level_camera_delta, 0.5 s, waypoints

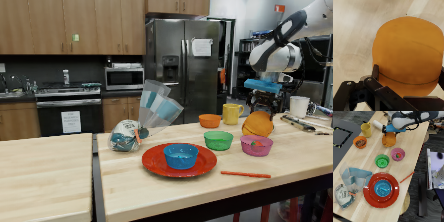R 413 277 957, -6 99 8, -72 -10 69, 83. Camera 373, 0 24 97, 100 1 0

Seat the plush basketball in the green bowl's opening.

R453449475500499500477
